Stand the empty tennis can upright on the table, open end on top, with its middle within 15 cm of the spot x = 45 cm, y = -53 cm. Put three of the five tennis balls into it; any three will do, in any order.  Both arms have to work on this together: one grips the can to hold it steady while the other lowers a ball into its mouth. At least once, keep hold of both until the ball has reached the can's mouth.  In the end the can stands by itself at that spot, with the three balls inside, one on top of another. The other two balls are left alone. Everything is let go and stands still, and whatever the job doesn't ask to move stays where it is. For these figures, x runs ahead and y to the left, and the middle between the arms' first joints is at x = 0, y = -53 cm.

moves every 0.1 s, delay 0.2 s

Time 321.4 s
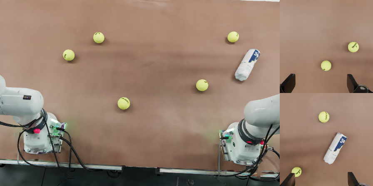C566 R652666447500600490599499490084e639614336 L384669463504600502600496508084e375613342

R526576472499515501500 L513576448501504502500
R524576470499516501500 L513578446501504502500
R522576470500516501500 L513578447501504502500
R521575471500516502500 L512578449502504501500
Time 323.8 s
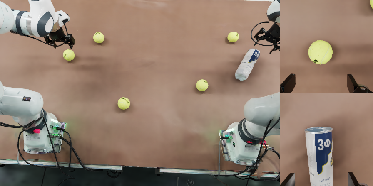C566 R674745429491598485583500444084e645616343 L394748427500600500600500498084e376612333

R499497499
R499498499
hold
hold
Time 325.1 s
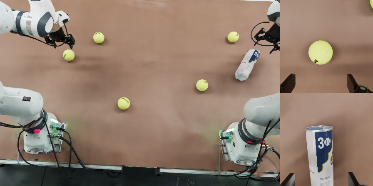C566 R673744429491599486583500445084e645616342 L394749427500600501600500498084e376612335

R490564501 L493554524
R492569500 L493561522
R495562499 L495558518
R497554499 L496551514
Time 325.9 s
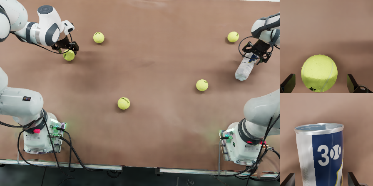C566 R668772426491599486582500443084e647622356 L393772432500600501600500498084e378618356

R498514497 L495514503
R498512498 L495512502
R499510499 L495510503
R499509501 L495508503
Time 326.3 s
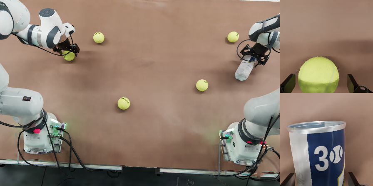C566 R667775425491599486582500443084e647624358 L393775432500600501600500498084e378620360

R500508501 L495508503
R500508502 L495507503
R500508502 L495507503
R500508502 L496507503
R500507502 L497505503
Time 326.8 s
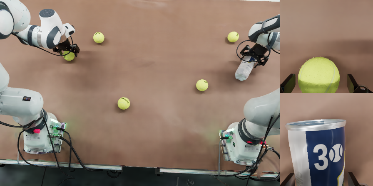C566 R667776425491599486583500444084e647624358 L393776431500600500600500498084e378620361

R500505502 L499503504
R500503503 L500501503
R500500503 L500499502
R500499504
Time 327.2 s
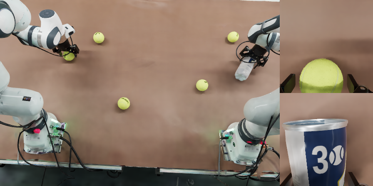C566 R667778424490598486583500445084e647624359 L392777432500600500600500498084e378621362

R500498503
R501499502
hold
hold
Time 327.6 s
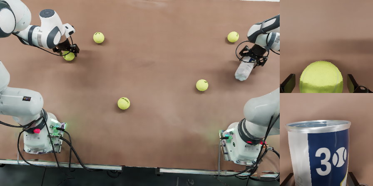C566 R667777425491599486583500445084e647625359 L392777433500600500600500498084e378621362

R501500499
hold
hold
hold
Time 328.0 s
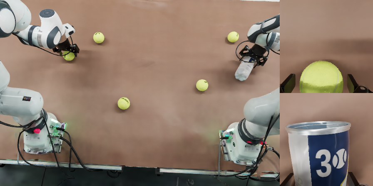C566 R667778425491599486583500445084e647625360 L392777433500600500600500498084e378621362

hold
hold
hold
hold
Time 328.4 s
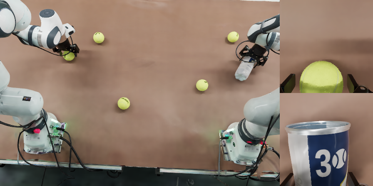C566 R667777425491598486583500445084e647625360 L392777433500600500600500498084e378621362

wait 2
R500499499500499500460 L500498499500501500460
R500499499500499500460 L500498499500501500460
R500498499500499500460 L500497499500501500460
R500498500500499500460 L500497498500500500460
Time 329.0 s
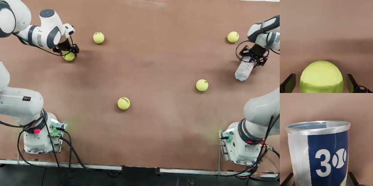C566 R667777425490598485583500445074e647625360 L392777433500600500600500498066e378621362

R500486500500499500460 L500492498500500500460
R501475500500499500460 L500485498500500500460
R500452499501498501490 L501473499500500500460
R500432498502497501490 L501462499
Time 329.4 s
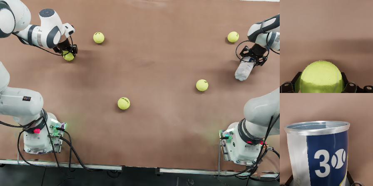C566 R667777425490598485583500445074e647624358 L392776433500600500600500498063e378620360

R491414497508491505490 L501452499
R483403495514484509490 L501445499
R463407492519479513490 L502442498
R447417487521477515490 L503442498
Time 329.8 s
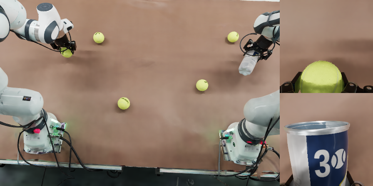C566 R665757429486598488587507451074e645618347 L391765433498600499600502498063e377616351

R430438483522476515490 L506443498
R417456483522475515490 L509444499501500497490
R410474483522475514490 L516446500501500497490
R409486486522475514490 L522447502500500497490
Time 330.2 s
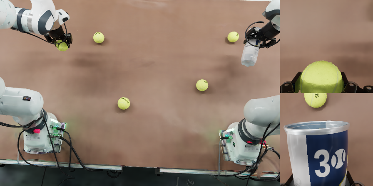C566 R646734430468595505592532478074e641612328 L390748432497600500600503498063e376612337

R411494488522476513490 L531450502500500497490
R414497490522476513490 L539453503500499496490
R415498491522477513490 L547458502500499496490
R416497492523477513490 L552462502500498496490
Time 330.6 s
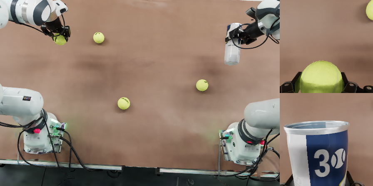C566 R615731429449585514586550512074e639611320 L394732431497600500600503496063e376611327

R417498494523477512490 L557467501500498496490
R418501495522477512490 L560470501500498496490
R418504497521478512490 L562474501500498496490
R416506500521477512490 L563476501499498496490
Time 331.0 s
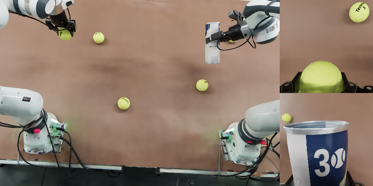C566 R586727428430569518568557545074e637612322 L407722430497600501600503496063e377611322

R414505503521476513490 L564479501499498496490
R412505506520476513490 L565482501499498496490
R411506507520476514490 L566484502498498496490
R410507508520476514490 L567487502497498496490
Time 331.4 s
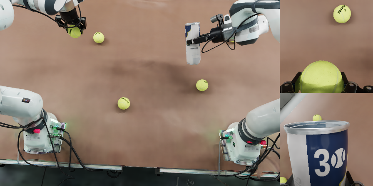C566 R559726427417554513545552573074e632613331 L422715428496600502600504496063e379611322

R409508507520476514490 L569488503497498495490
R409508507520477514490 L570489504497499495490
R408508507520477515490 L570489504497499495490
R407508507520477516490 L570489504496499496490
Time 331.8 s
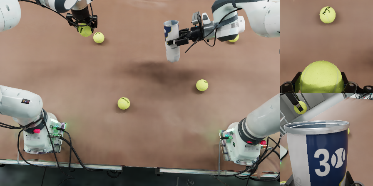C566 R531725427407538499515538591074e623619346 L437710426496600503600504497063e381611324

R407513508520476516490 L569489504496498496490
R406518508520476516490 L569488504497498497490
R414533508518479514490 L566489505497499497490
R423547508516480512490 L564490505497499498490
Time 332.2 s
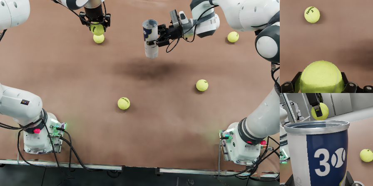C566 R502724428404523482486517598074e612631361 L453705425498600502600502497063e383612329

R447558508511486507490 L558492506497499498490
R467563509506491504490 L553493506498499498490
R485553509503496502490 L543496507498499498490
R496539508 L536498506
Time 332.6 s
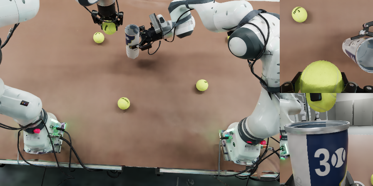C566 R482738428406517470470502595074e602649374 L467701424499600502600501497063e386613335

R500520506 L527500505498499499490
R502507505 L521502505
R503500503 L517503504
R503499502 L516503504498499498490
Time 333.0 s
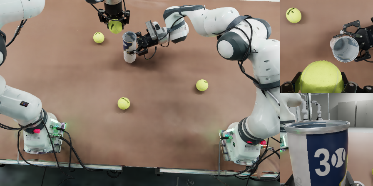C566 R481748430406516469469500595074e599658378 L472700424499600502600501497063e388614339

R504501501 L516503503
R504502501 L514503503
R503502501 L510503502
R501503500 L505502502
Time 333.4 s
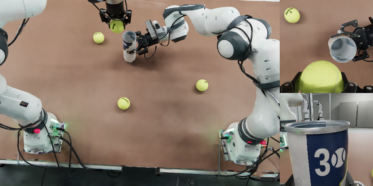C566 R481747430407516468467499595074e599659379 L475700424500600501600500498063e389614341

R500504499
R500503498 L498498501
R500502498 L497498499
L498498498
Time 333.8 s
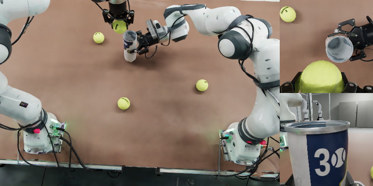C566 R481748431407516468468500595074e600659379 L477701425500600500600500498063e390615343

L498499498
L498499498
L498499498
L498499498
L498499498
L498499498
L498499498
L498500498
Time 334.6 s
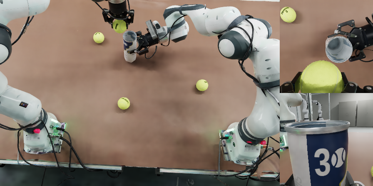C566 R481748431407517468468500595074e600659379 L477701425500600500600500498063e390615343

L498501498
L498502499
L499502499
hold
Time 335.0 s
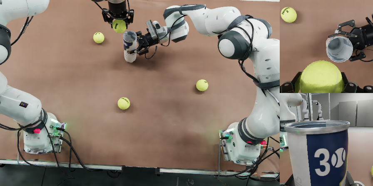C566 R481748430407517468468500595074e600659379 L476701425500600500600500498063e390615343

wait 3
R500503500
R500506500
R500507500
R500509500
R499511500
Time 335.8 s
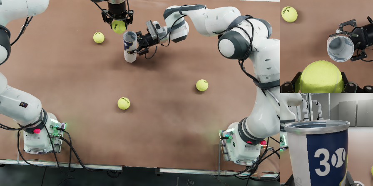C566 R481749430407517469468501595074e600659379 L476701425500600500600500498063e390615342

R499512501
R499513501
R498515502
R498514502
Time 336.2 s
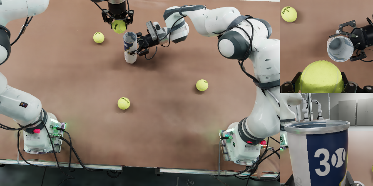C566 R482750430407517469468502595074e600659380 L476701425500600500600500498063e390615342

R497514503
R497516503
R497518503
R500500500500500500490
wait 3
L506505505
L512510509
L521520515
L529530521
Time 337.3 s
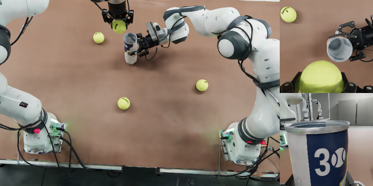C566 R482751430407517468468502595074e600660380 L476701425501600501600499498063e390615343

L530531522
L529536521
L525537519
L521536517
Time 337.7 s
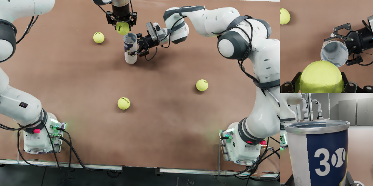C566 R482751430407517468468502595074e600660380 L482709428502600500600498497063e392617349

L517531515
L514522512
L511518510
L509515509501498502490
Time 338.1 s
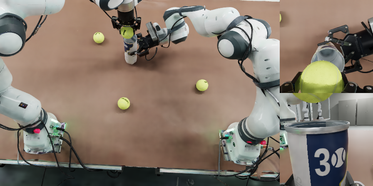C566 R482751430407517468468502595074e600660380 L485719430502600499600498497063e395620355

L507514509502498502490
L506514508502498502490
L506514507502499503490
L505515506502499503490
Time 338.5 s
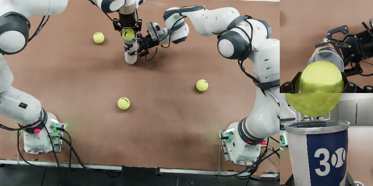C566 R482751430407517468468502595074e600660380 L486722431502600498600498497063e396622357

L505515506502498503490
L505515506502498502490
L504512505501498502490
L503509505501499502490
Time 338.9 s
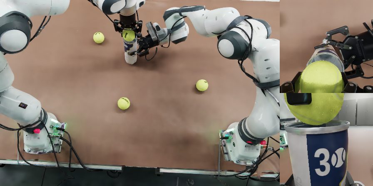C566 R482751430407517468468502595074e600660380 L487725431502600499600498497063e397622358

L503507505502499502490
L504505505502499502490
L504505504502499502490
L503505504502499502490
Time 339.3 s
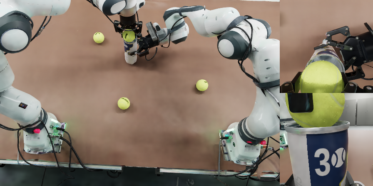C566 R482751430407517468468502595074e600660380 L487726432502600498600498497063e397623359

L504505503
L504504503
L503502503
L502500503
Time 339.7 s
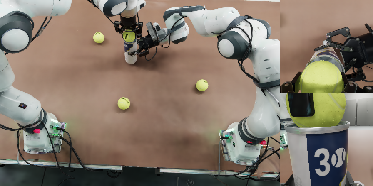C566 R482751430407517468468502595074e600660380 L487727432500600500600500497063e398623359

L501498503
L501498502
hold
hold
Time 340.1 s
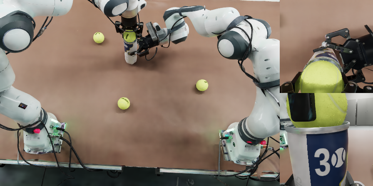C566 R482751430407517468468502595074e600660380 L488727433501600500600499498063e398624360

hold
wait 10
L500498500500500500522
L500498500500500500522
L500498500500500500522
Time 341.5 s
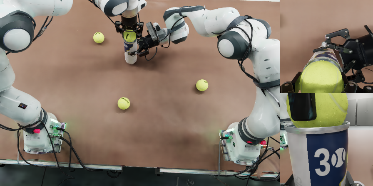C566 R482751430407517468468502595074e600660380 L488727433500600500600500498063e398624360

L500498500500500500515
L499488499
L499478499
L486465506
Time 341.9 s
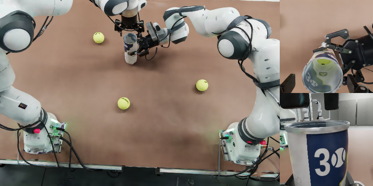C566 R482751430407517468468502595074e600660380 L488727433500600500600500498085e398624360

L472456511
L449465521
L431477528
L422501530
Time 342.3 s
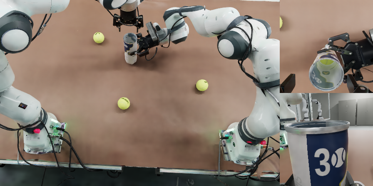C566 R482751430407517468468502595074e600660380 L483717437498600502600502498084e396622358

L420521528498501498500
L427541523498501498500
L436552521499501497500
L446559518499501496500
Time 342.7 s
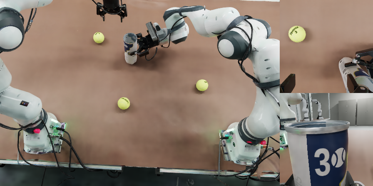C566 R482751430407517468468502595074e600660380 L459718450497600501600503499084e391621358

L453563517500501496500
L463559515500501496500
L469554513500501496500
L478541510501501497500
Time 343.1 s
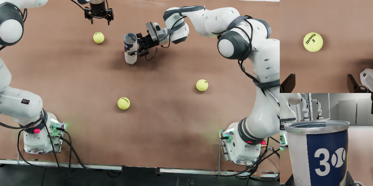C566 R482751430407517468468502595074e600660380 L443736457497600499600503499084e388622362

L483530508501502497500
L490517505502502498500
L493508503502502498500
L495503501502502498500
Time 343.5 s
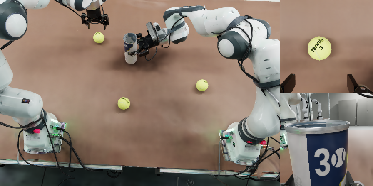C566 R482751430407517468468502595074e600660380 L438746460498600498600502499084e387625367

L496502501502502498500
L496502501502502498500
L496502501502502498500
L496502499
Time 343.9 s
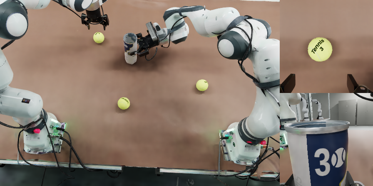C566 R482751430407517468468502595074e600660380 L438747460499600499600501499084e387625368

L496501497
L498499496
L501497496
L502496497
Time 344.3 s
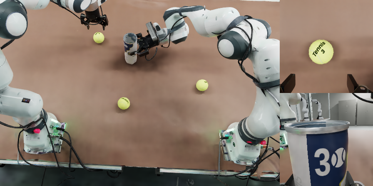C566 R482751430407517468468502595074e600660380 L436748461500600500600500498084e386625368

L502496497
L501498498
hold
hold
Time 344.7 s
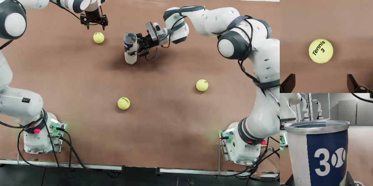C566 R482751430407517468468502595074e600660380 L437747460500600500600500497084e386625367

hold
L500507506
L500514512
L498529521
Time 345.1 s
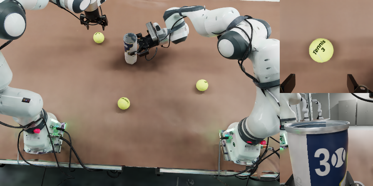C566 R482751430407517468468502595074e600660380 L436747460500600500600500498084e386625367

L498543530
L498554531
L499561530
L500558525
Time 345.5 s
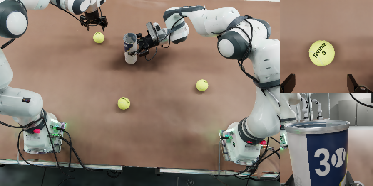C566 R482751430407517468468502595074e600660380 L436754463502600499600498499084e386628372

L501552520
L500540515501501503500
L500531512502501503500
L499523510502501504500
